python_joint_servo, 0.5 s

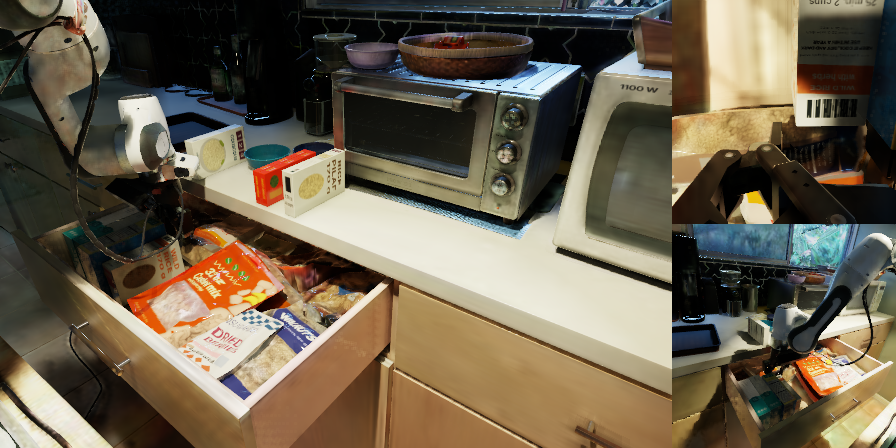R joints 16 34 11 -117 -17 154 44, 535 280 128, 6 0 -100, 8 100 1, 64. Camera 31 -589 673, 69 53 -49, 60 -80 -3
arm.servo_j([0.287, 0.589, 0.184, -2.046, -0.297, 2.690, 0.766])
arm.gripper.move(0.064)

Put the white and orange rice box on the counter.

arm.servo_j([0.339, 0.525, 0.164, -2.178, -0.325, 2.754, 0.844])
